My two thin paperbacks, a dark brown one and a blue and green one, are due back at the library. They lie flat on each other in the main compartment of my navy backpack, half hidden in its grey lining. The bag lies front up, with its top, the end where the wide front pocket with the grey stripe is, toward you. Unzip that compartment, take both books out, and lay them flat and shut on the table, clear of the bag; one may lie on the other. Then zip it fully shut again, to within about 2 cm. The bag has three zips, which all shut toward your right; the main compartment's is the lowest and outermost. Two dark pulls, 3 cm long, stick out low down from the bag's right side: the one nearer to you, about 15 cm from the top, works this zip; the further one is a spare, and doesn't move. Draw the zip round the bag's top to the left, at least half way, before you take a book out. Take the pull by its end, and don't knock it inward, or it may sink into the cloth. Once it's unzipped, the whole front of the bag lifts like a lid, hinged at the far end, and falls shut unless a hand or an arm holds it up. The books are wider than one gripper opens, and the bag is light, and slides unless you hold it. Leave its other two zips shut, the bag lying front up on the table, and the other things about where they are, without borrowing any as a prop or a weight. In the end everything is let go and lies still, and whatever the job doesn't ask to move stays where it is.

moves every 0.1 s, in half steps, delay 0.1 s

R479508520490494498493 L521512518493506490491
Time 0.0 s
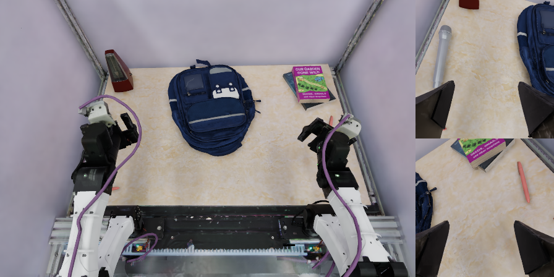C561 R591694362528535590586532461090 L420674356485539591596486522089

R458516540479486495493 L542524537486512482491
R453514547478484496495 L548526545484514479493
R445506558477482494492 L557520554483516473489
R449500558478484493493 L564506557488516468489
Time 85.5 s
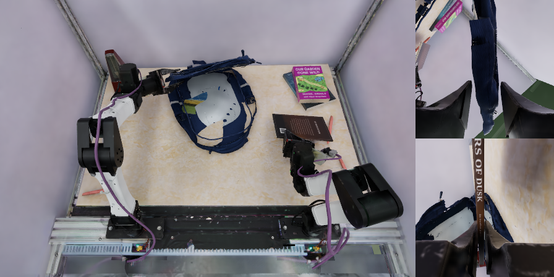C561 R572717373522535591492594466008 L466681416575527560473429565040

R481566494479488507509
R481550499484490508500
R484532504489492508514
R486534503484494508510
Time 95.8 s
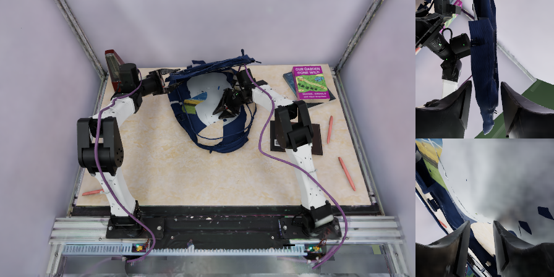C561 R500735409431571515568571482031 L466681416575527560474429565040

hold
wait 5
R501500506
R499498512
R496498513
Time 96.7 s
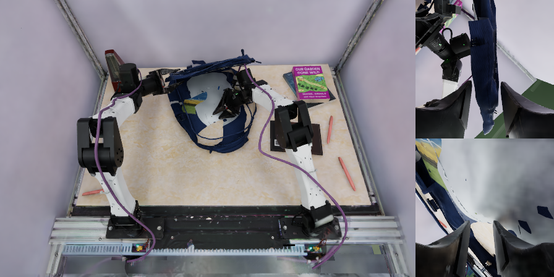C561 R500735409431571514569570481031 L466681416575527560474429565040

R495498516502504499500
R495496516
R495496516
R489496517
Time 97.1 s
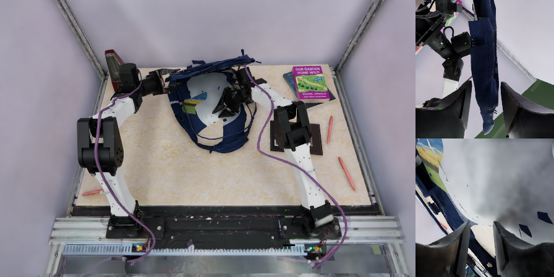C561 R500735411432572515569569481031 L466681416575527560474429565040

R485498515
R485500510
R481500507
R479502504499504503500
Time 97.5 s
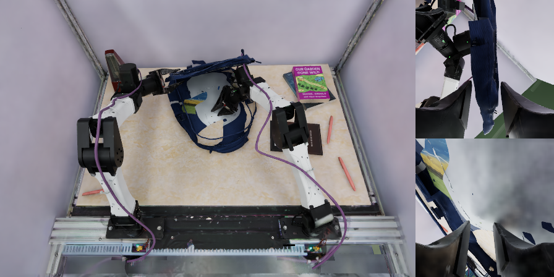C561 R499735413433572516570569481031 L466681416575527560474429565040

R481502503
R479502499499506503500
R478502500501506502500
R478502500501506502500
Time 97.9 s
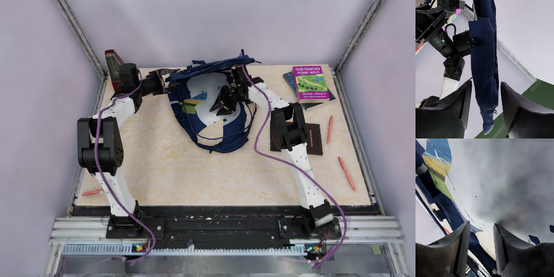C561 R497735413433572516569569479031 L466681416575527560474429565040

R477504499501506502500
R478502498502508504500
R482504496502508504500
R483502493501508502500
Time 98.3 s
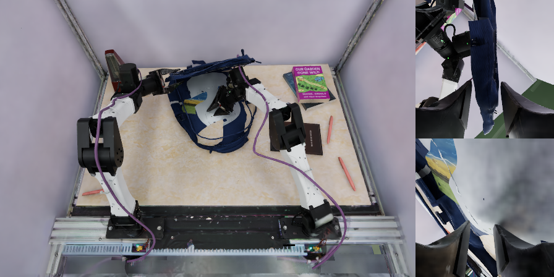C561 R494735413432572518568570478031 L466681416575527560474429565040

R479502491500508500500
R478502489502506499500
R477502487501506497500
R479504486501508497500
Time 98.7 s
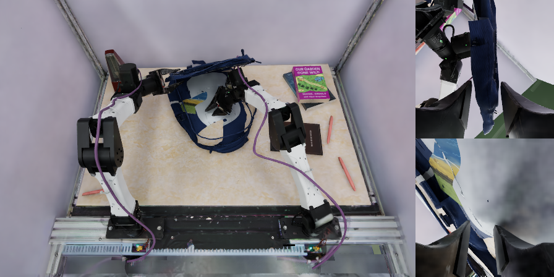C561 R492735413432570520566571476031 L466681416575527560474429565040

R481504485501508497500
R500500500500500500500
R500500500500500500500
hold
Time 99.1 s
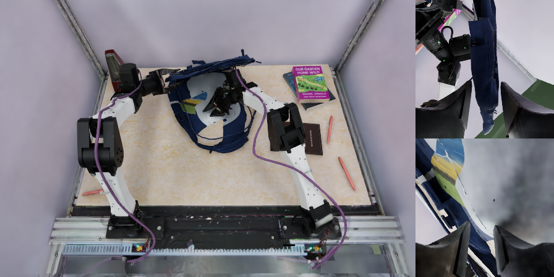C561 R490735413432570521566571474031 L466681416575527560474429565040

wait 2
R498500501
R495502503502496499500
R488504504
R484506504504494498500
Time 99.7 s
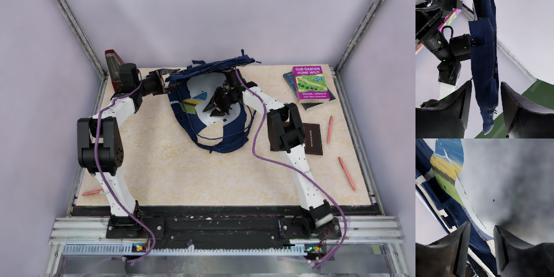C561 R490735413432571521566571474031 L466681416575527560474429565040

R482504500504494498500
R480502497502494499500
R477498494
R477496494
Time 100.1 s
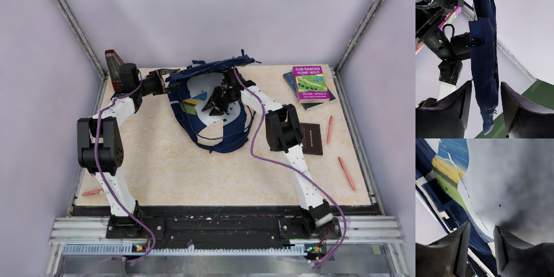C561 R488735413433571520567570475031 L466681416575527560474429565040

R476494492
R476492492
R473488492
R470484491
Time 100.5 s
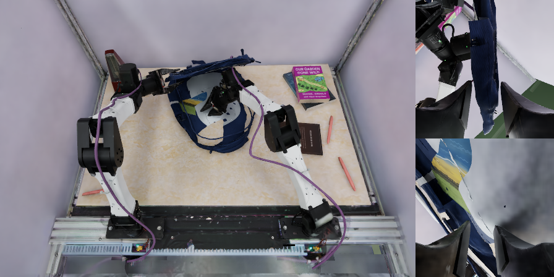C561 R487735413433572520568569476031 L466681416575527560473429565040

R469482489
R466480486
R465480480
R464480474
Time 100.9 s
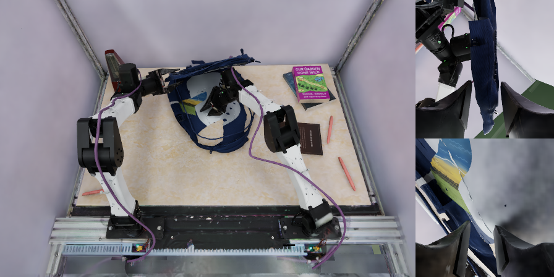C561 R487735413434573520568569475031 L466681417575527560473429565040

R463480468
R462480461503496505500
R460480458503496505500
R464478458503496505500
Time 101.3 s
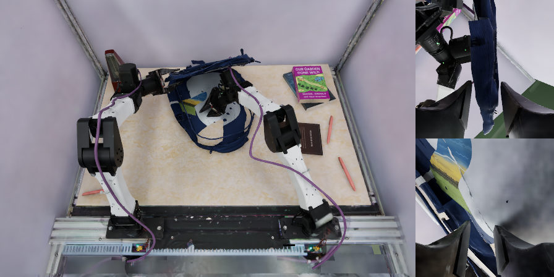C561 R486735411435573521568569475031 L466681417575527560473429565040

R468478460503496505500
R474478464
R481480476
R483482480
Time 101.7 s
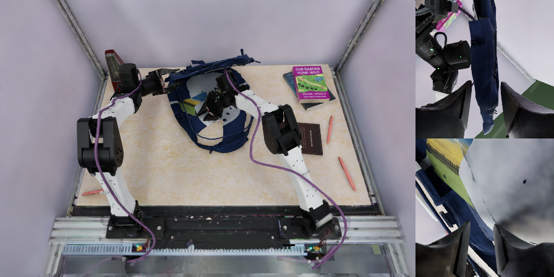C561 R482735406434572520568569476031 L465681417575527560473429565040

R485482481
R486482482
R486482478
R485484476
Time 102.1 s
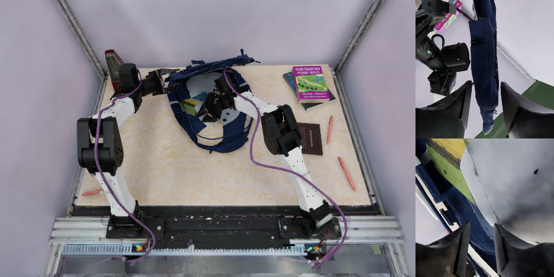C561 R481735405433571520568570477031 L465681417575527560473429565040

R488484477
R490484480
R493484486
R494486489
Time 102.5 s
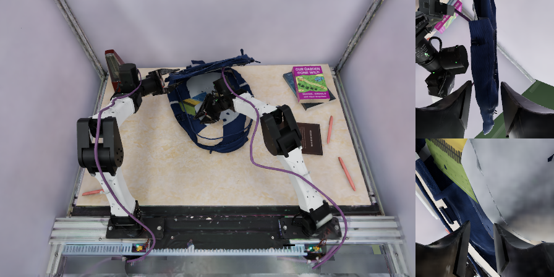C561 R479735403433571520567570477031 L465681417575527560473429565040

R494486489
R500500500
hold
hold
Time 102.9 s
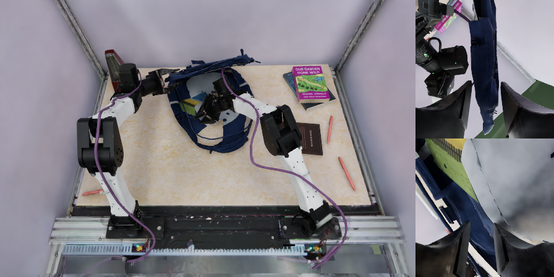C561 R479735403433571520567570477031 L465681417575527560473429565040

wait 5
R500494500500508500500
R497486499500518500500
R496480497499526498500
R494474497499530498500
R479472507501538497500
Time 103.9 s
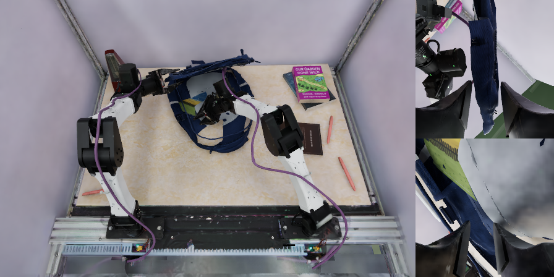C561 R480735402434572523566570472031 L465681416575527560473429565040

R463470519503546501500
R450470530505554502500
R442470537506558503500
R443468541506560503500
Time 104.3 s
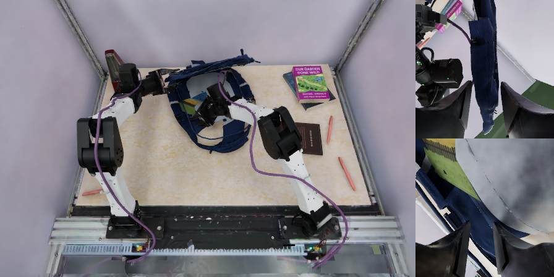C561 R475735401442574533562567459031 L465681416575527560473429565040

R444468549507564505500
R445468558508564507500
R450478560507566505500
R463496555505556504500
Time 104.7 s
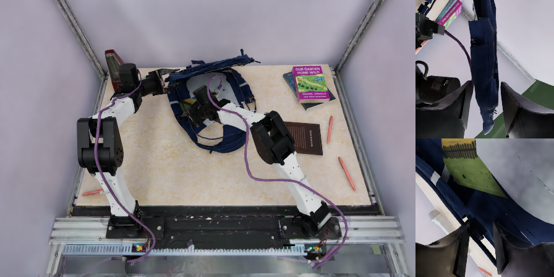C561 R466732404452573549550568447031 L465681416575527560473429565040

R476506549502548504500
R490512541501536502500
R499514537501528502500
R503508532501522502500
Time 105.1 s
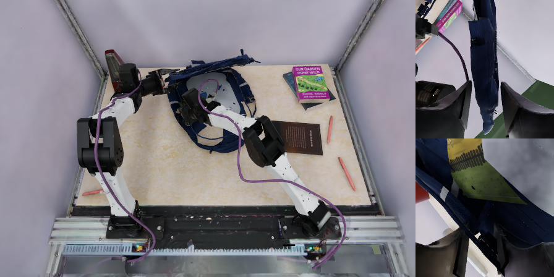C561 R462734409462573557539568439031 L466681416575527560473429565040

R504506529504516503500
R508506532503514501500
R511506535503512501500
R515506542503512501500
